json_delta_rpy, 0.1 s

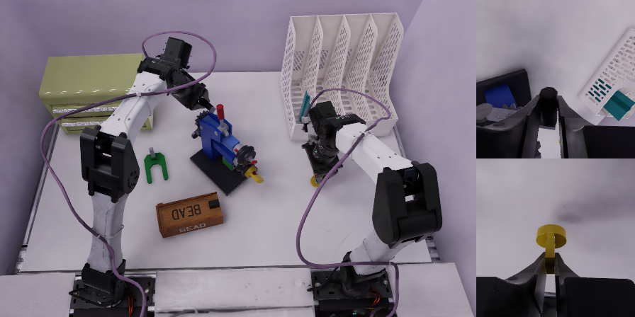R 280 -252 75, 15 0 -99, 22 -98 4, 9. L 501 77 154, 47 -24 -85, 57 -65 50, 19. Camera -165 16 952, 51 -4 -86, -4 -100 2

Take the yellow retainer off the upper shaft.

{"right": {"position": {"x": -1.5, "y": 0.1, "z": -5.5}, "rotation": {"roll": -0.3, "pitch": 1.3, "yaw": 0.1}, "grip": 0.00}, "left": {"grip": 0.00}}
